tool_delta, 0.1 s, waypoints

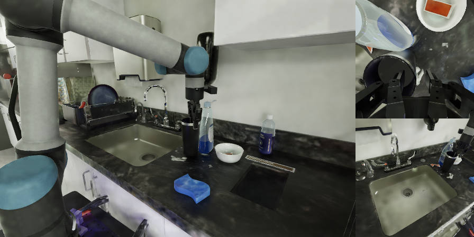R 66 221 716, 0 100 5, 20 5 -98, 36. Camera 382, -1 27 96, 100 2 0

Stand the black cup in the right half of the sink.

R498500505500499500464
